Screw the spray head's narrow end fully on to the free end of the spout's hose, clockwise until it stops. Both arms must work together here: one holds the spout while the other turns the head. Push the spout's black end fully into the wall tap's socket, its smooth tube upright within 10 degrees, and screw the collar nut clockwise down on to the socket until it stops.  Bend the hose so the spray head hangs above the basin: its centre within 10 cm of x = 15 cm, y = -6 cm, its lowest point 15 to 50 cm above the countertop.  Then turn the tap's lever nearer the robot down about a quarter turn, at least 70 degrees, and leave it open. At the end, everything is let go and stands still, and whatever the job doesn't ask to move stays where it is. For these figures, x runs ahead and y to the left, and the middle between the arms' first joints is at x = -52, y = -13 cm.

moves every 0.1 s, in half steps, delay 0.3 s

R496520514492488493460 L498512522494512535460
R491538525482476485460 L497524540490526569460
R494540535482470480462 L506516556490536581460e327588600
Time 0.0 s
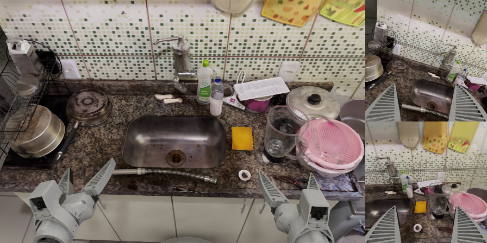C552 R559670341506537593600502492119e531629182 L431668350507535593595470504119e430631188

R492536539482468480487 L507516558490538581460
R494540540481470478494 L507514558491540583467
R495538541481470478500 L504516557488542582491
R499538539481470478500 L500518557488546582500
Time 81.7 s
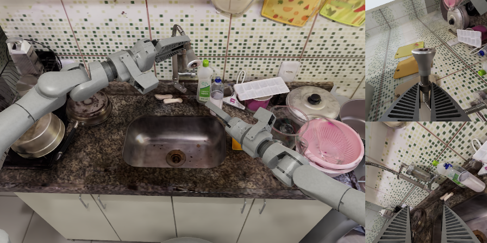C552 R519689415448524582553584509068e601641272 L497635436582508557472592528023e384608316

L486514503508502507490
L486516503511502508490
L487518505511502508490
L485516506509502509490
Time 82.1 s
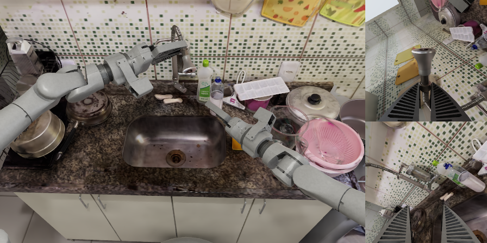C552 R519689415448524582553584509068e601641272 L495638435583508554466586539022e384607317

L485514506509502509490
L487514505511502508490
L491512505507500505490
L492508507
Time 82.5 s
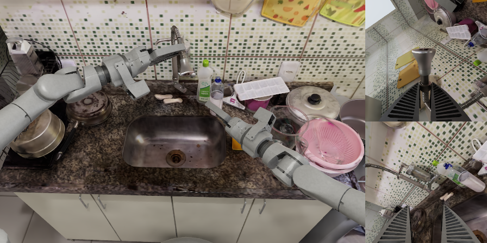C552 R519689415448524582553584509068e601641272 L494640435585508553463581546022e385607317

L494506506
L493506504
L493506504
L494506506
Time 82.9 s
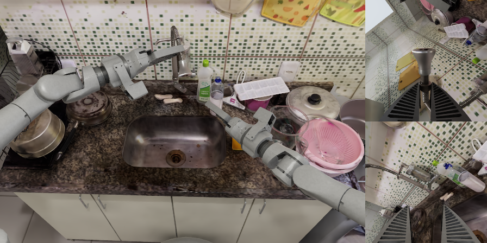C552 R519689415448524582553584509068e601641272 L493640435585508552462578550022e385607317

L495506503
L496506502
L496506502
L498506501
L498506501
L498506501
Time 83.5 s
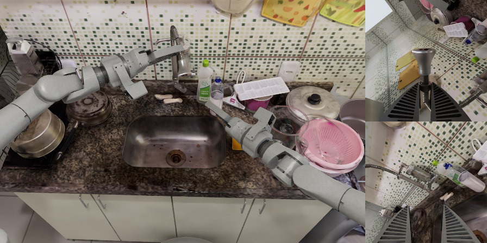C552 R519689415448524582553584509068e601641272 L492641436585508553462578550022e385607317

L498504501
hold
hold
L501504497
L501504497
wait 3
L501502497498500501526
L501502497498500501526
L506498494500502500518
L509494495
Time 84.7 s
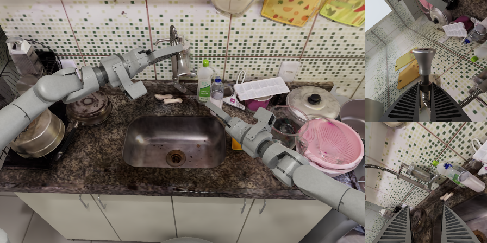C552 R519689415448524582553584509068e601641272 L491641436584509553460577549029e385607317

L507494496
L502494499
L502494499
L476494486
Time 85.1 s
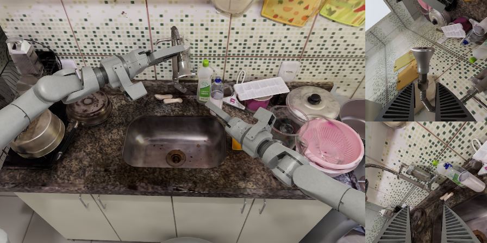C552 R519689415448524582553584509068e601641272 L492642436584509553461577549046e384607317

L450494471501498502500
L441514476504494511500
L447530486506490519500
L457550501511486533500
L464562509516484541500
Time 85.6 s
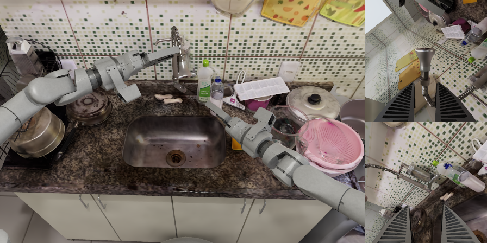C552 R519689415448524582553584509068e601641272 L486642431584511553458576550046e380605312

L479570516515486544460
L488574523513488545460
L505572538512494546472
L520570548509498545500
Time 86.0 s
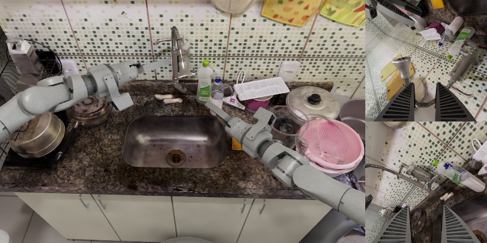C552 R519689415448524582553584509068e601641272 L478655433572528563434556551028e377603309

L528572555505500545500
L534572557503502546500
L537562555502504540500e582508566
L538554552502504533500e586506557
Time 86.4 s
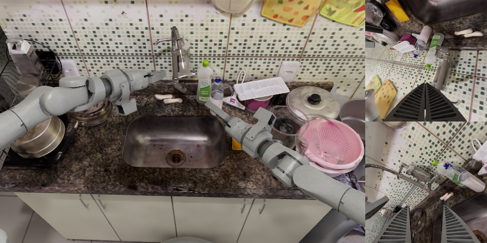C552 R519689415448524582553584509068e601641272 L479670440560544567420531551000e382604315

L536552540497502524500
L534540536496502518500
L532530537499504514500
L532530533498504513500
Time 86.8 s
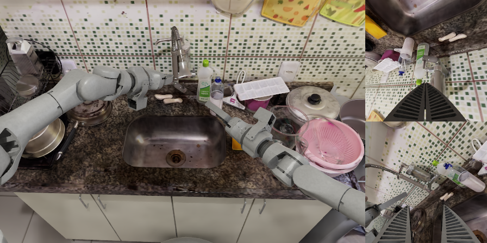C552 R519689415448524582553584509068e601641272 L485686450546560566415507553000e399605328

L522514520499502507500
L513500507
hold
hold
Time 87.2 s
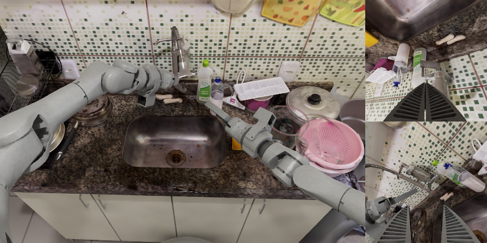C552 R519689415448524582553584509068e601641272 L489692456542564564416501554000e411604333

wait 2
L509508511
L519516522
L530518525
L531516524
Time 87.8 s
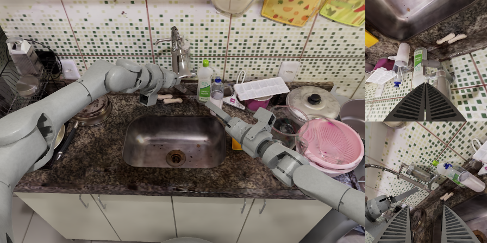C552 R519689415448524582553584509068e601641272 L490692456542564564416500554000e414603334

L527518519
L525516516
L517518511
L514516508
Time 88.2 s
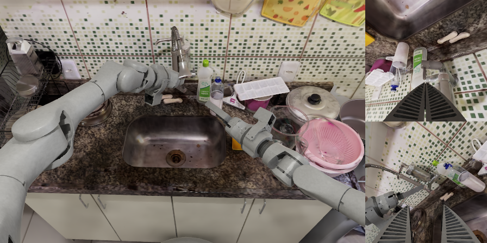C552 R519689415448524582553584509068e601641272 L494697461541565564416500554000e425604336

L501510497
L492506486
L482508480
L478510478
